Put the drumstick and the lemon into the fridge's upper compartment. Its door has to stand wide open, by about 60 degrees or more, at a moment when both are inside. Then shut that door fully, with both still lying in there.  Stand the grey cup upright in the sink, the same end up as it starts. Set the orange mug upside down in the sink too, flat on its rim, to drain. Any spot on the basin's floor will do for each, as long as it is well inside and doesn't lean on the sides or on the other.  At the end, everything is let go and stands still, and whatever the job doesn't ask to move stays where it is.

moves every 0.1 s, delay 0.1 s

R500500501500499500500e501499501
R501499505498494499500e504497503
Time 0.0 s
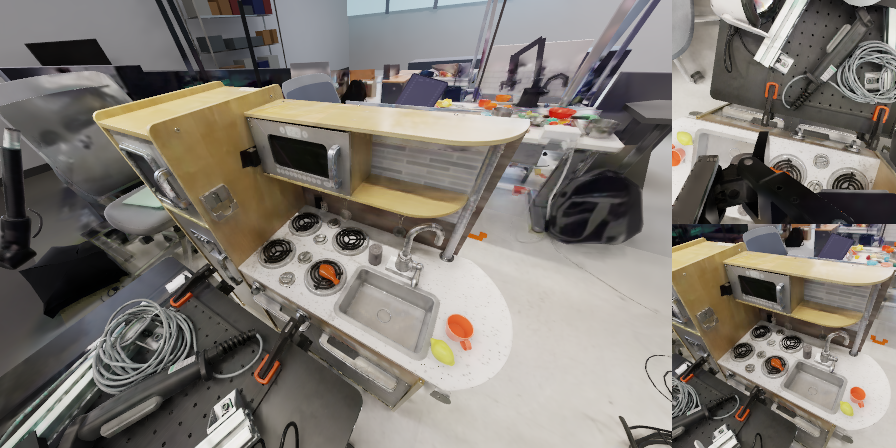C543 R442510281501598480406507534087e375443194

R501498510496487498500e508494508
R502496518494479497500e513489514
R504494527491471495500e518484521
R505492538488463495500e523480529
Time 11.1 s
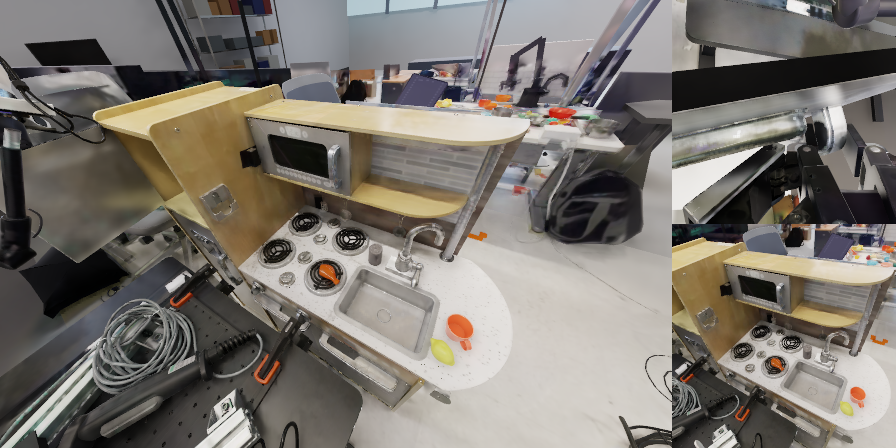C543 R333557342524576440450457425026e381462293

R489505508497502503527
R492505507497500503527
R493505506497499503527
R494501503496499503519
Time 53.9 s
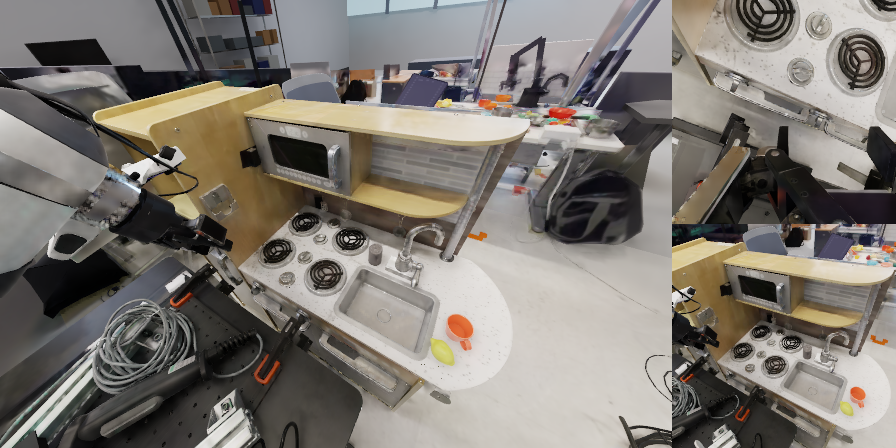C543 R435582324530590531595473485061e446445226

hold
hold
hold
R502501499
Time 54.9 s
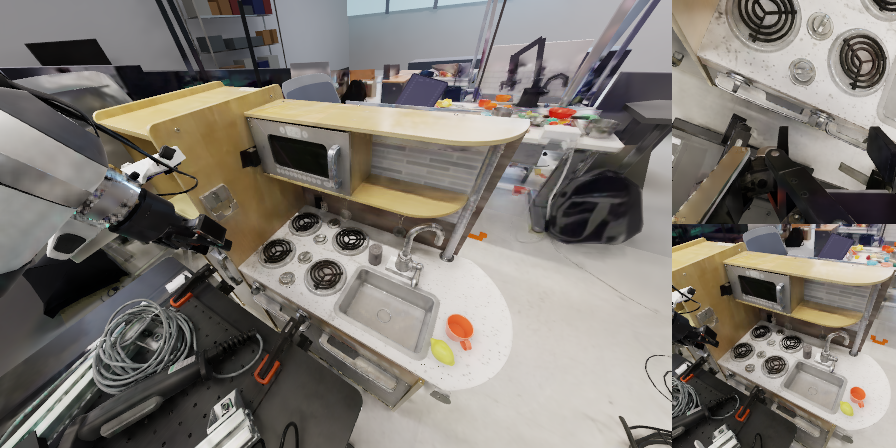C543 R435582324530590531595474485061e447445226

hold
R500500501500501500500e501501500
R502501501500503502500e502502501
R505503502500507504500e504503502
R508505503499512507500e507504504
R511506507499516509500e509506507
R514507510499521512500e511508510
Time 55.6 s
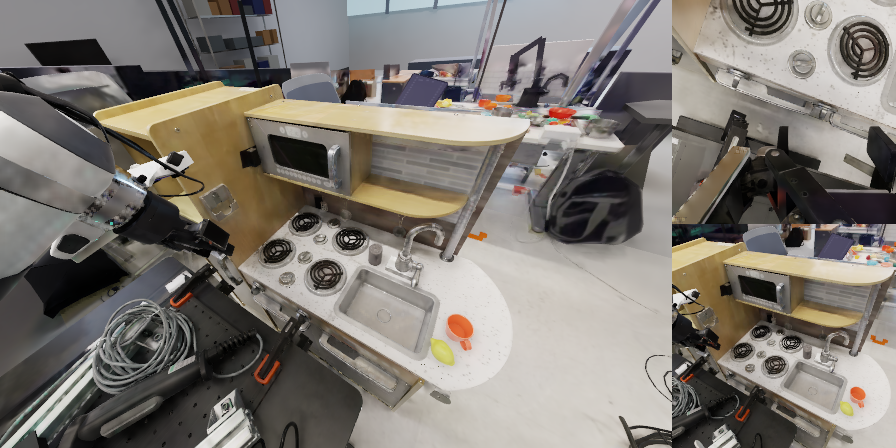C543 R436584322528592527595477478061e448447225

R517509512499525514500e513509513
R520512512499529515500e514511514
R522515513499532517500e516512516
R524518513498536518500e517514518
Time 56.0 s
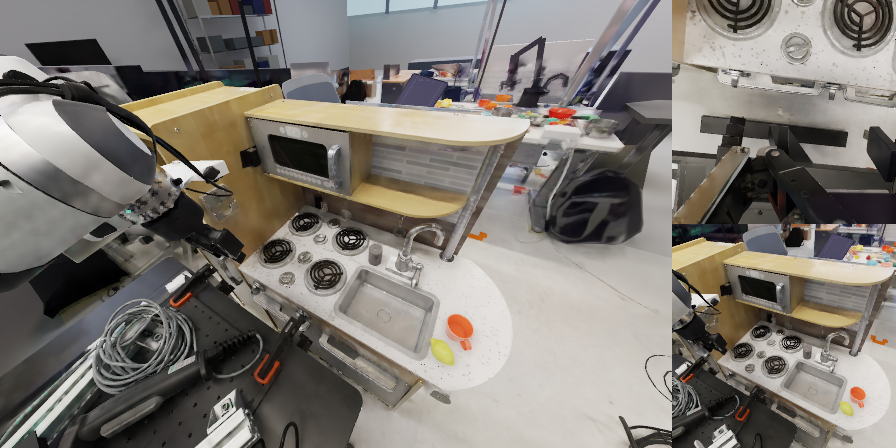C543 R442588322520596517589489457061e452450227

R526520514498539519500e517515520
R530523514497542518500e517517522
R533526513496545518500e517518524
R537529512495547517500e517519525
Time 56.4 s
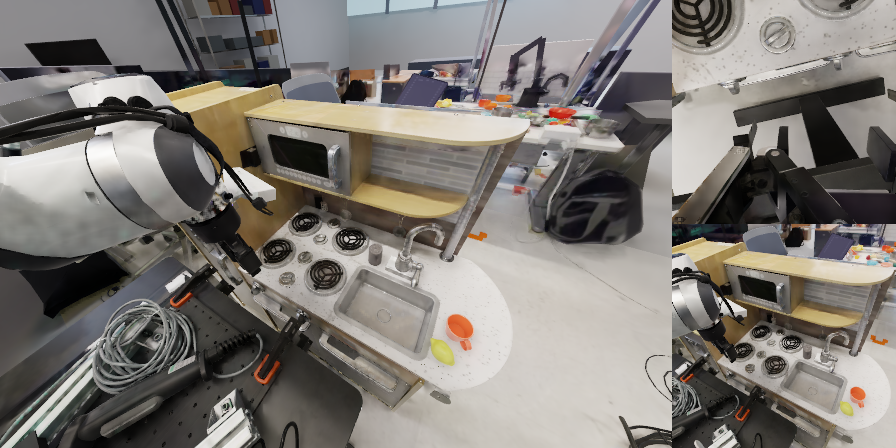C543 R449596321505600505567500426061e457454231

R542531511495549516500e516520527
R547534509494550514500e515521528
R553535507493551511500e514522529
R558537505493551509500e513522530
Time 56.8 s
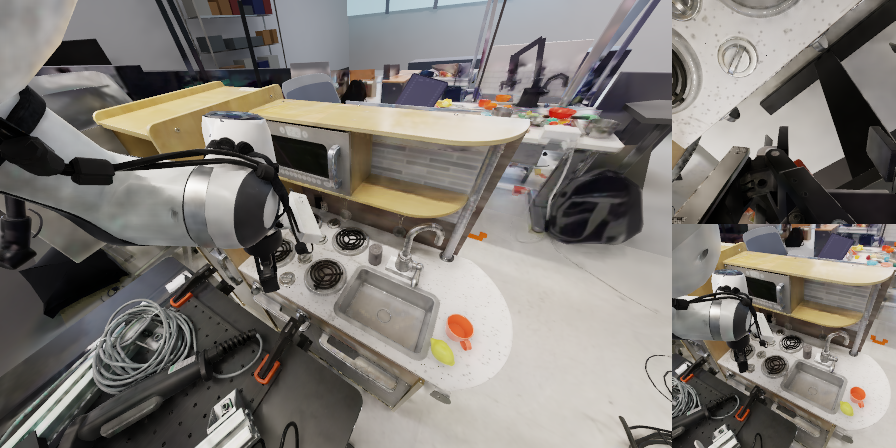C543 R459607318486599497525501403061e462460238

R564537503492552506500e511522531
R570536500492552503500e509521532
R577533497492551500500e506520532
R582530494492550497500e504519532
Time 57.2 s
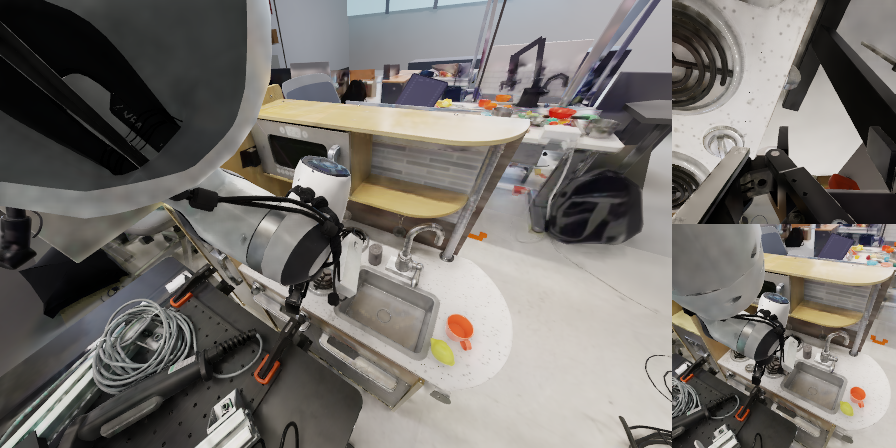C543 R474620312472596496475489404061e466467245

R587525492492548494500e502518532
R591519491493546492500e500517532
R594513491493544490500e498515532
R596506491494542488500e497514531
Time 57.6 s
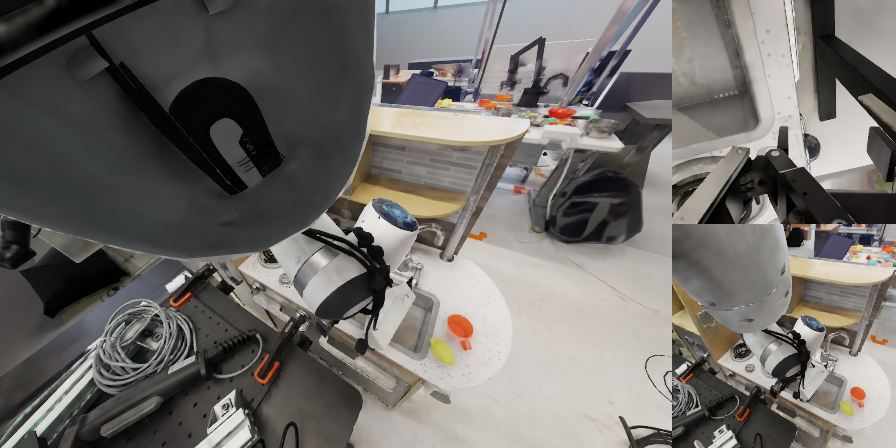C543 R494630302471596500434480428061e468473252

R597499493495539486500e496513530
R595492495497536484500e495511528
R593486497498533483500e494510527
R588481499499530483500e493509525
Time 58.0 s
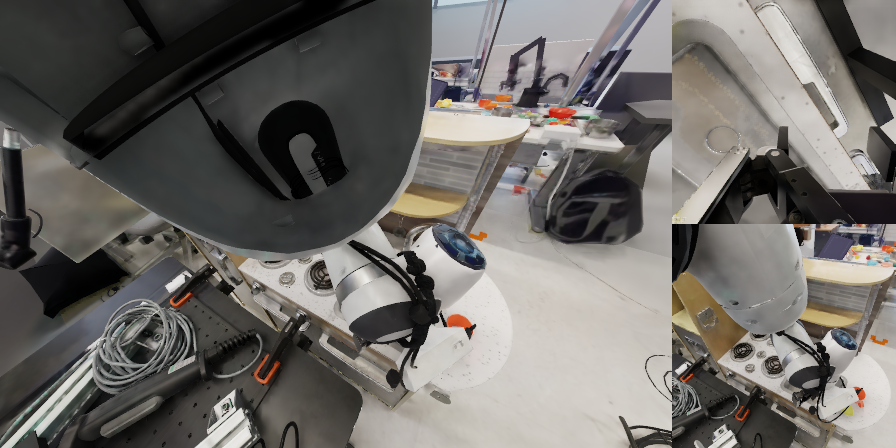C543 R517634293479598502410482460061e468477259

R583477502500527484500e493508523
R576474506500523484500e493507521
R568473509501520485500e493505518
R559474512501516486500e494504516
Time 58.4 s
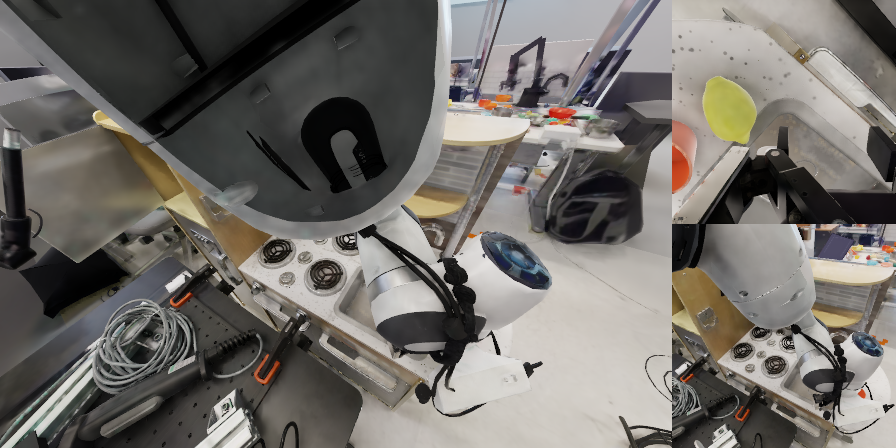C543 R536631287491600504402492484061e467480264

R550476514502513488500e494503513
R540479516502509490500e495502510
R531481517502506492500e496500508
R525483518502504493500
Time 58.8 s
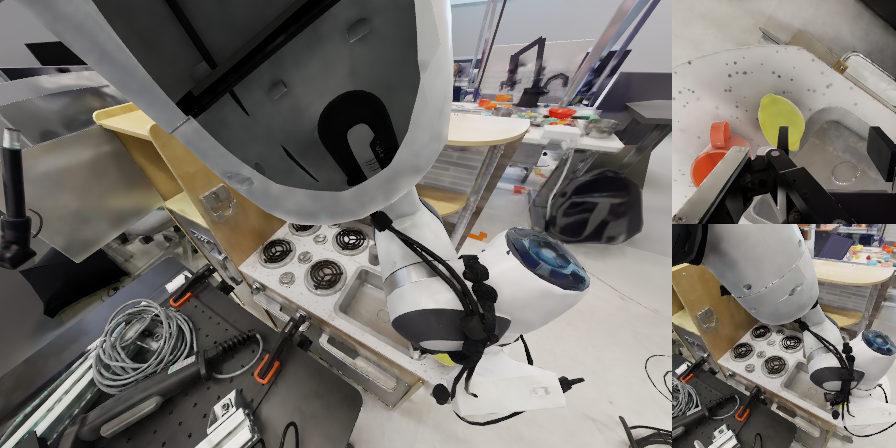C543 R545628285498600504400498494061e466481266

R521484519502504494500
R520484519501503494500
R520484519501503494500
R520483519501503494500
